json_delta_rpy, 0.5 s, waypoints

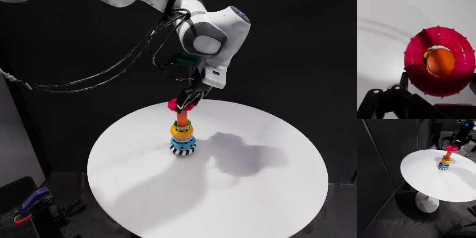R 675 -4 194, -10 47 -88, 99 11 -5, 85. Camera 175 -494 537, 60 64 -48, 72 -69 -2

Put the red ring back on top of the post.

{"arm": {"position": {"x": 9.7, "y": -0.3, "z": -51.4}, "rotation": {"roll": 1.6, "pitch": -1.5, "yaw": 0.4}, "grip": 0.72}}
